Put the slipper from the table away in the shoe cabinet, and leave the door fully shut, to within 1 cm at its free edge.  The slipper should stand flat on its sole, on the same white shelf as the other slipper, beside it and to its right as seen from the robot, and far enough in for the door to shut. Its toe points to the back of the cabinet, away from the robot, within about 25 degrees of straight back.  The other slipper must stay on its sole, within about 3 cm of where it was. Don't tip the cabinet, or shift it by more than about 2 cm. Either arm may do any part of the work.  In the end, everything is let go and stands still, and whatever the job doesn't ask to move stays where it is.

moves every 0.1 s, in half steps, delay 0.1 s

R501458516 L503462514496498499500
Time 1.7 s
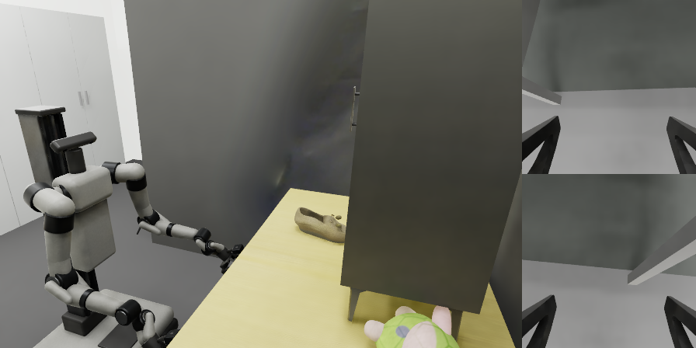C520 R433739440567567467470484406089e325684486 L479738572574567491469522407089e365683598

R504416530501498497500 L505426526490498497500
R513388542502496493500 L511404537488498496500
R507394538 L506408536489498498500
R503400539501498497500 L502412531489498498500
R504400543e514504521 L502414531489500498500
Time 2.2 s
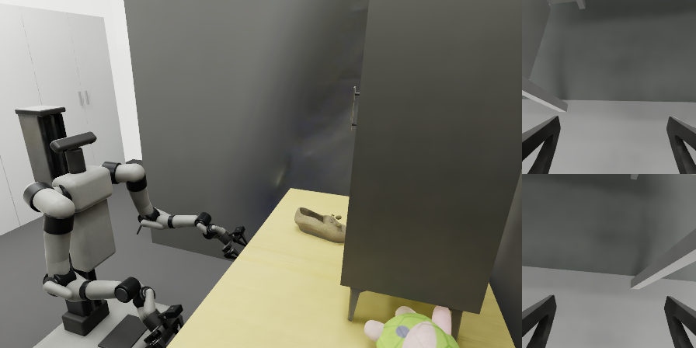C520 R434718447568566469470486405089e324685487 L482716578577563488472516405089e365683602

R505396539503500497500e525504523 L503416533487500500500
R511392545504498494500 L507412532487498498500
R512394547504498494500 L508406529488498496500
R513384542502498493500 L511398526488500496500
R513386542502498495500 L510402528489500498500
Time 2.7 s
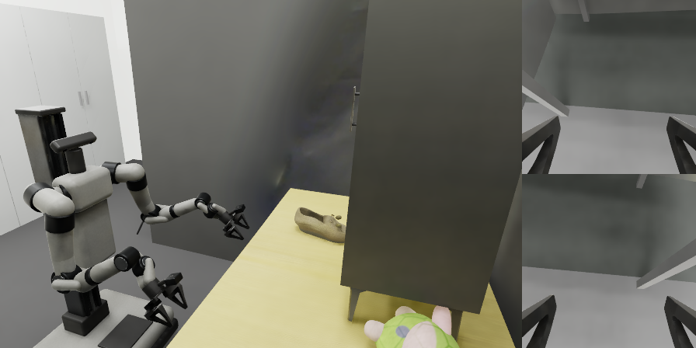C520 R434694457569567472471489405089e329684490 L483695587578561484475506403089e367680606

R510386541502498495500 L510402528488500496500
R513384542502498493500 L507400527488500496500
R513386542502496487500 L508402529488498496500
R506430517501502496500 L507438514492500496500
R502430516500502494500 L500440519491500499500
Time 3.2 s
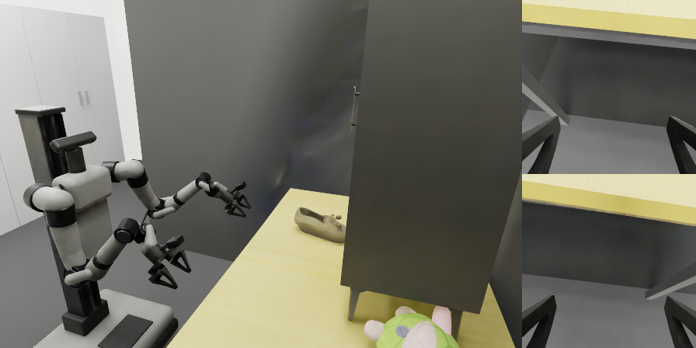C520 R437669468573563475474492404089e340678490 L485672595580557480477499403089e373674608

R498448520503500503500 L498458511494502500500
R504428524502498495500 L496444531491498499500
R499442515503502503500 L494468519494500502500
R504426528501500496500 L490452537491498499500
R500444517501502504500 L490470520494500500500
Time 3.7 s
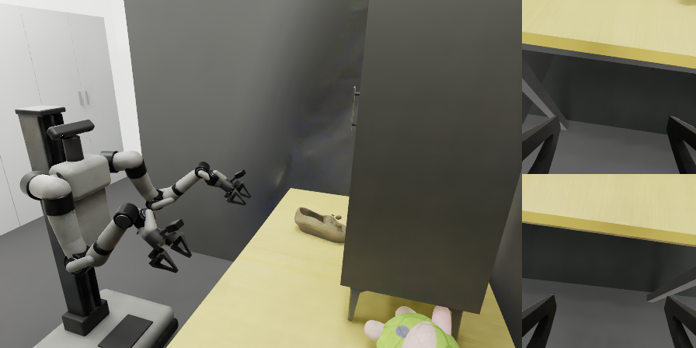C520 R438658472574562476474494404089e341668493 L485661600581554478478494403089e372664609

R503424527502498495500 L486454539491498499500
R498442513504502505500 L490468520494500500500
R502426525502500495500 L480456545491498499500
R499444515504502505500 L482476527494500500500
R503426527502500495500 L475462549494498500500
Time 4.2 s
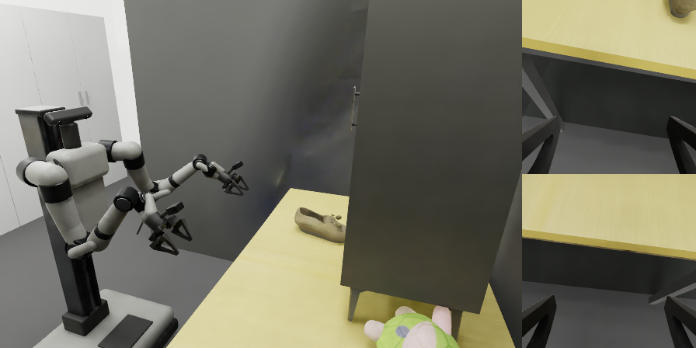C520 R438643478575561477474495404089e342655498 L481651608582551475478488403089e366653611

R499442515502502506500 L483474525494500500500
R503426527503498497500 L475460549491498499500
R498442513504502505500 L482476528494500500500
R503428527503500497500 L474464552492498501500
R498444518504500505500 L482476528494500500500
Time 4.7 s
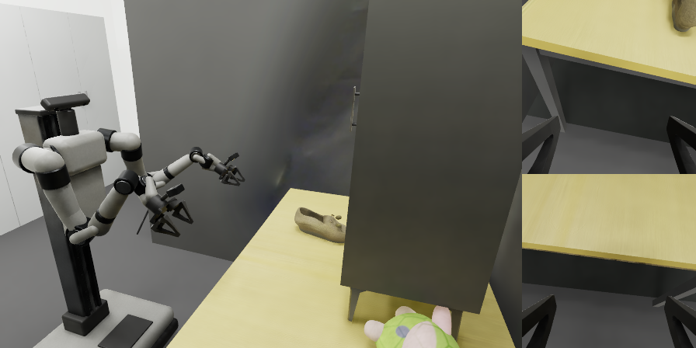C520 R439630483576561478474497403089e342643502 L477644617583549473479483404089e359643614

R503428527503500497500 L474462552493496498500
R498444513502502506500 L480478526494500500500
R503426527503500497500 L473464550491498499500
R498444513504500505500 L480476528492500501500
R503428527503498497500 L473460550491498499500
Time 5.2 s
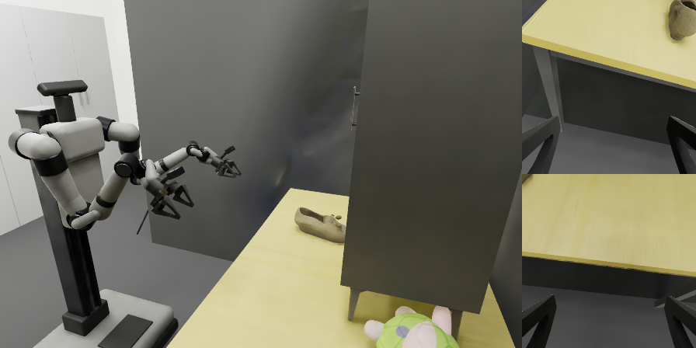C520 R440617488577560479474498403089e343631507 L472637626584546472480478405089e353631615

R498444513502500506500 L480474528494500500500
R503426527501500497500 L474460552493498498500
R499444515504502505500 L481474530494500500500
R500466511504500505500 L488484521
R497490497502500506500 L497496499
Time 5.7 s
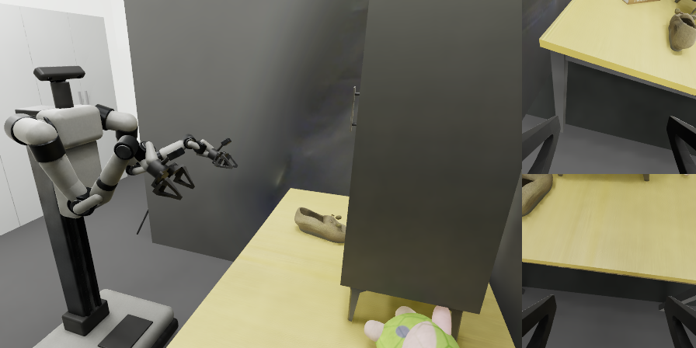C520 R440604493578560480475500403089e344619511 L467630635585543470480474405089e349620616

R495498493 L497500497
R496502495 L496504501
R496506495 L496506501
R497504497 L496506501
R499502496
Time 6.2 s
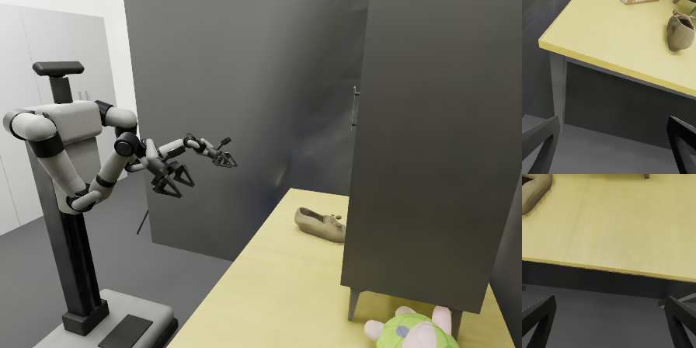C520 R440603493577561480475500403089e343616511 L467630635585544470480473406089e348617616

hold
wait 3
B504503494
B508505489
B512508484
L501496497 B515510482
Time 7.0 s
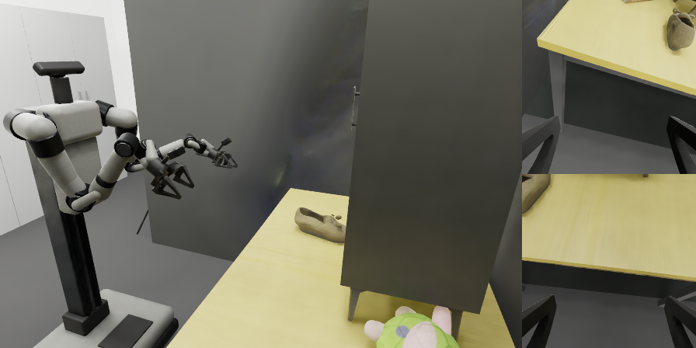C520 R440603492576561480474500403089e344616511 L468630634584544469479473406089e349617616

L501496497 B516510481
L502496499 B516510481
L502496499 B515510481
B515510481
B515511481
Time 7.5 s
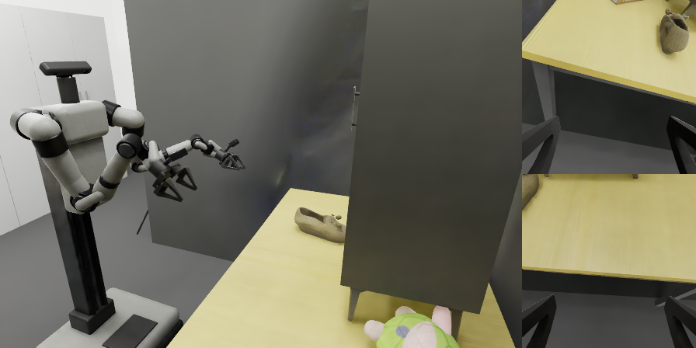C520 R443603487575561476470500405089e347616510 L478630627583544465475473407089e358617616

B516511481
B516511481
B516511481
B516510481
B515510481
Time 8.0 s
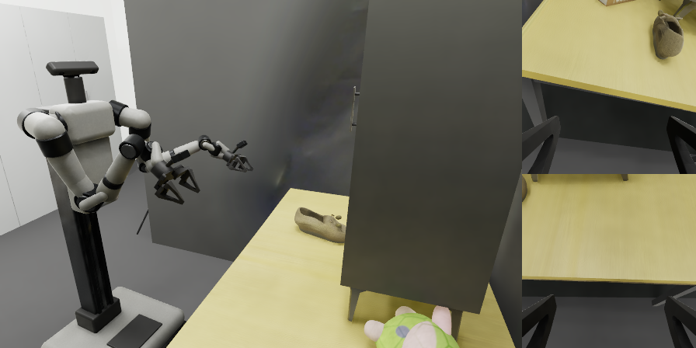C520 R446603482574561472465500406089e351616510 L487630621581544461470473408089e367617615

B515510481
B515510481
B515511481
B516511481
B516511481
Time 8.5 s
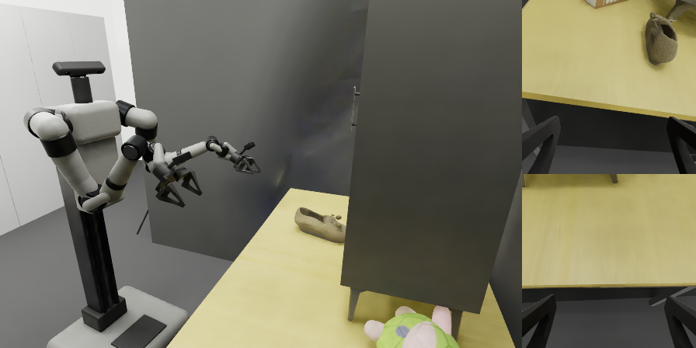C520 R448603477573561469460500408089e355616510 L496630613579544457466473410089e375617613

B516511481
B516510481
B515510481
B515510481
B515511482
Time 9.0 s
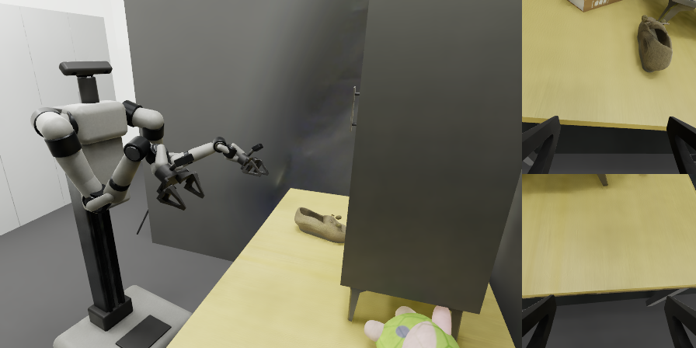C520 R450604472571561465456500410089e359616509 L505631606577544453461473412089e384617611

B515511482
B516511481
B516511481
B516511481
B515511481
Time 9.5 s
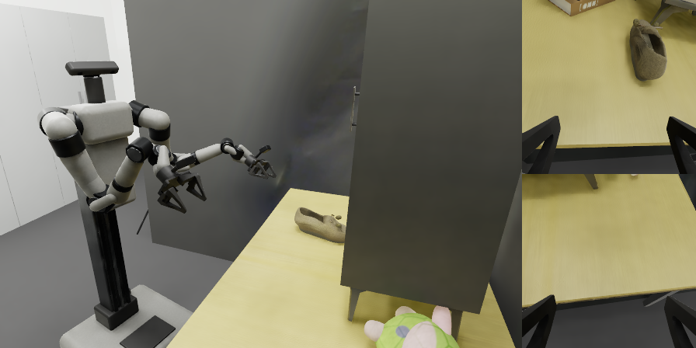C520 R452604467569561462452500412089e362616508 L512631599575544450458473413089e392617610

B515510481
B515510481
B515510481
B515511481
B515511481
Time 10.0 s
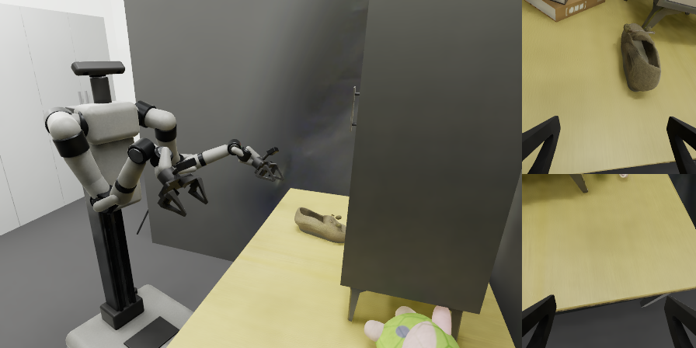C520 R453604461567561459448500415089e366616507 L521631589572544446453473416089e402617607

B515511481
B516511481
B516511481
B516511481
B515510481
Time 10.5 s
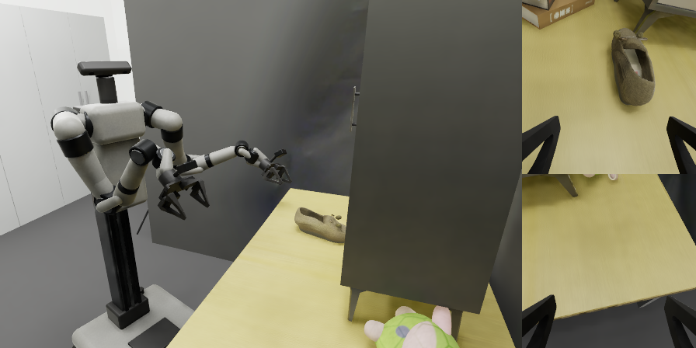C520 R455604456565561456444500417089e370616506 L528631581569544443449473418089e409617604

B515510481
B515510481
B515511482
B515511481
B515511481
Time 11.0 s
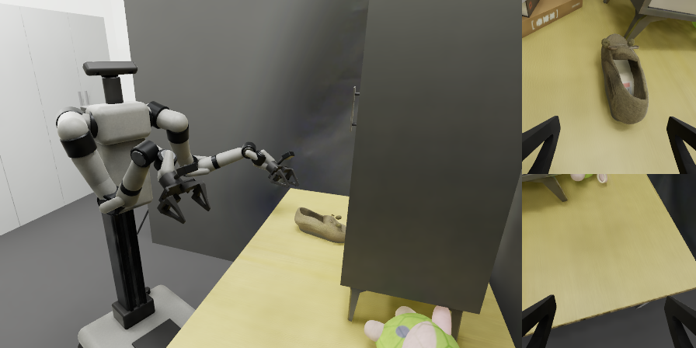C520 R456604450563561452439500420089e373616505 L536631571566544439445473421089e418617600

B515511481
B515511481
B515511481
B515511481
B511508487
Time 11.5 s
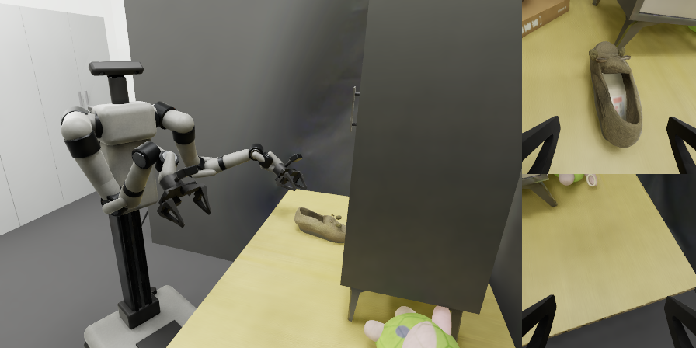C520 R457604446561561450436500423089e377616503 L542631563563544436442473423089e426617597

B507505493
hold
hold
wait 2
L500522486
L500548469500502500500
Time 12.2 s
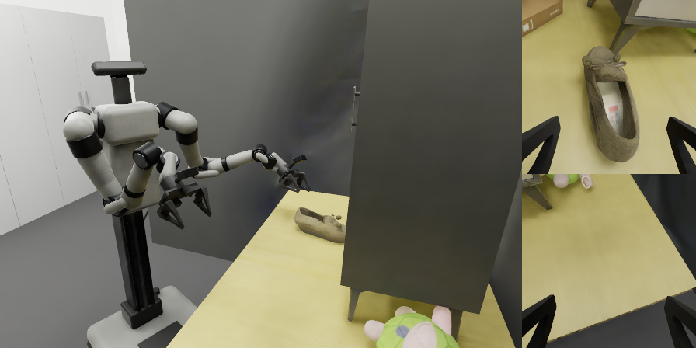C520 R457603443560561448434500425089e379616502 L545631557562544435440474425089e430617594

L497542475
L503536483
L508542480500500500500
L507560467
L509546473
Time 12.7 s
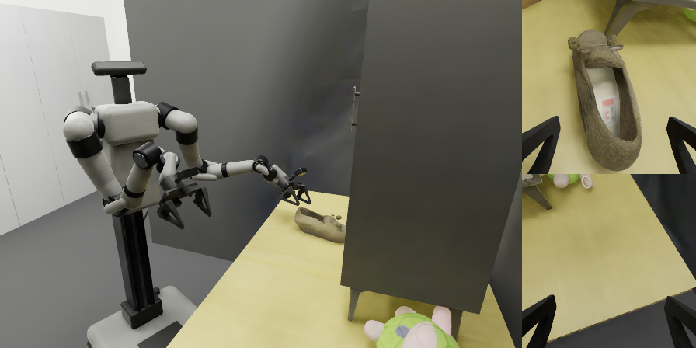C520 R457603443560561448434500425089e379616502 L545644550560544433438472426089e429618592

L511520486
L511514489
L510518487
L507520484
L507514490
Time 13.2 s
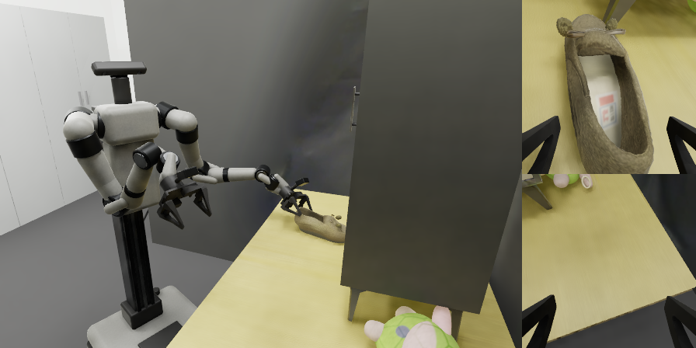C520 R457603443560561448434500425089e379616502 L546652546559544433438472427089e431619589

L506506494
L506504494
L506508494
L507510493
L506508491
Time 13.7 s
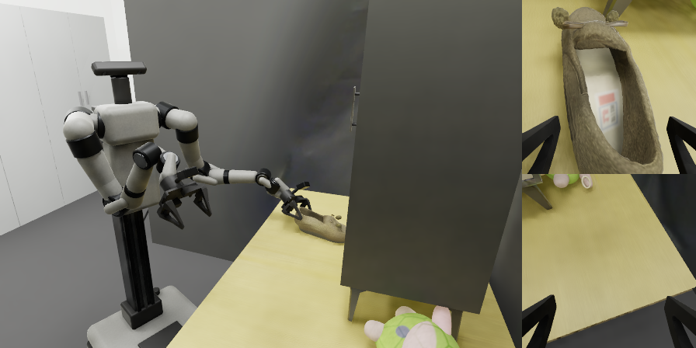C520 R457603443560561448434500425089e379616502 L547655544559544433438472427089e432619588

L506504494
L503500497501498499460
L503498500501498499460
L501496499500498500460
L501496499500500500460
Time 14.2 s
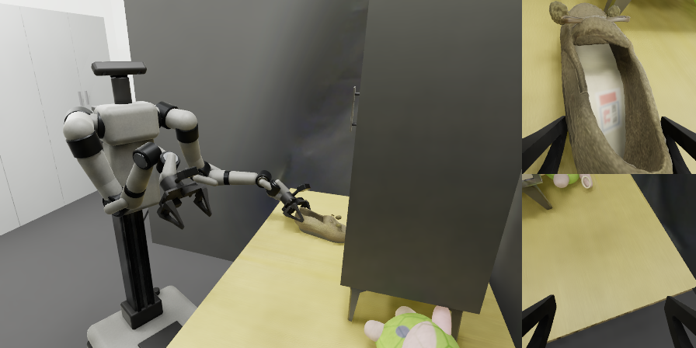C520 R457603443560561448434500425089e379616502 L548657544560544433438472426077e432619587

L501496499500500500460
L501496499
L501496499
L501496499
L501496499
L501496499
L501496499
L501496501
L501496501
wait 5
R528484502496490493500 L483484509
R555470506493478485500 L468472516
R544478504494482489500 L475472515
R541476501494482489500 L469482515
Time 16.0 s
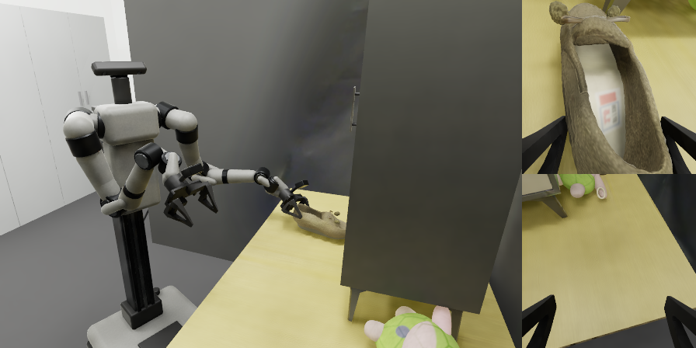C520 R463601444567557452441502419089e378616499 L545653545560544433438473426077e430619588

R559472505493476485500 L461474518
R542478502493482490500e503490486 L473472513
R542476502493482490500e505490489 L472478515
R557468508493476485500 L463470515
R548476511496482487500 L475472515
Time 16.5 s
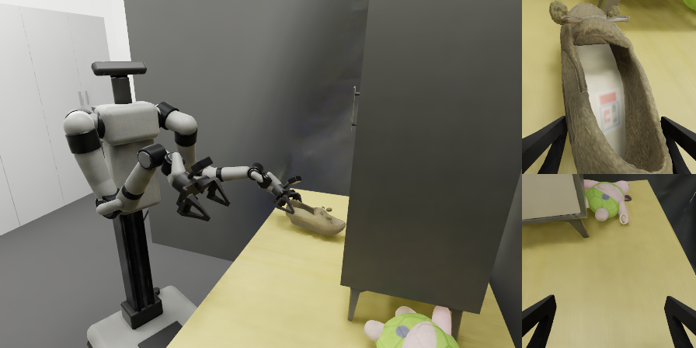C520 R474596444580546462456503410089e377614494 L538648548560545433438473427077e423621592

R541472506493484487500 L471478516
R553466512491480483500 L461472518
R537476508494486489500 L473472513
R534468514494488489500 L473476516
R547458523493482485500 L469464520499502499490
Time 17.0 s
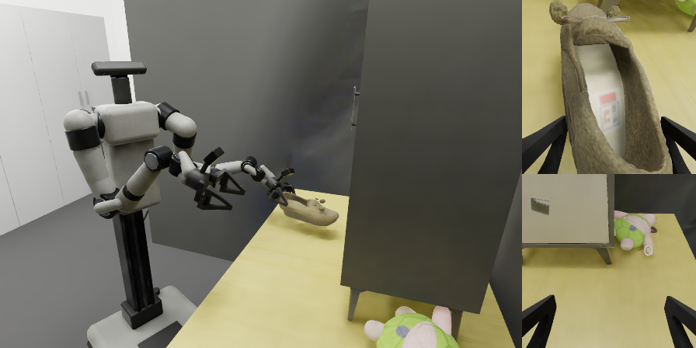C520 R485590447589535472469503405089e378611490 L532643552561544434438474426077e417622594

R553444534491482480500 L477442533497506494490
R550438543493484479500 L479442533496508496490
R546434556494486480500 L487438537499510496490
R543428559495488479500 L491432536497512494490
R538420564495492479500 L492430537497512494490
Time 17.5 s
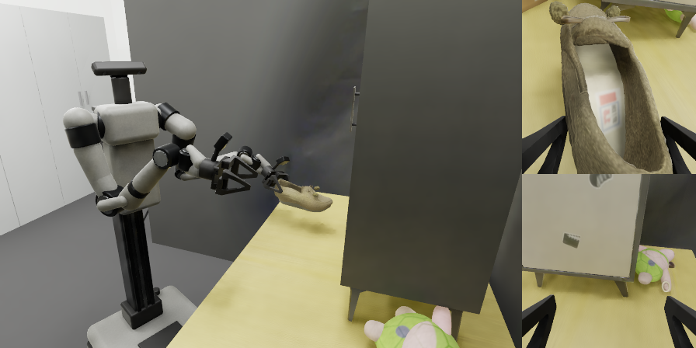C520 R496577455597518482482500402089e381608489 L527631562559541431435473429077e413620599

R532420564495498479500 L492432537497512494490
R528414572495500479500 L492432537497514494490
R525412575497500477500 L494434538499512496490
R524412573497502477500 L494438541499512496490
R523414575498502479500 L494438538499512496490
